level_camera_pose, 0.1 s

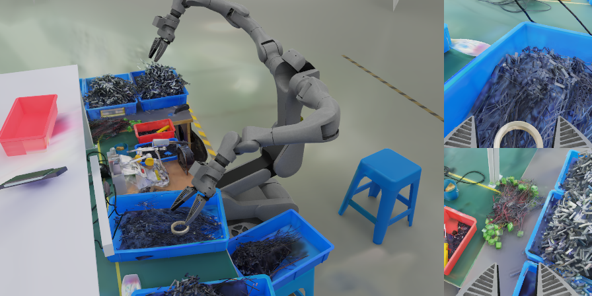R -364 775 1986, -48 82 -30, -65 -11 76, 42. L -154 1025 1058, -60 64 -48, -61 3 80, 88. Camera 1112, 0 56 83, 100 0 0
R409694746452582470435489576042 L462756515440564452439503580088

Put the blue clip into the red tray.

R410699745454584470436491576044 L462749517443567453440505580088
